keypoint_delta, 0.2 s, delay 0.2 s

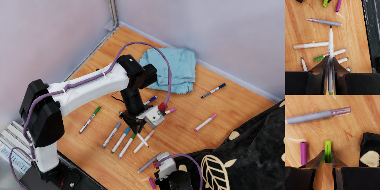R 74 752 17, -31 75 59, 89 0 46, 10. L -21 634 161, 29 67 -68, -69 -34 -63, 9. Camera 772, -1 90 43, 100 1 0

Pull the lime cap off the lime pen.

R499505503505493510486494501 L500502500507502506494496494
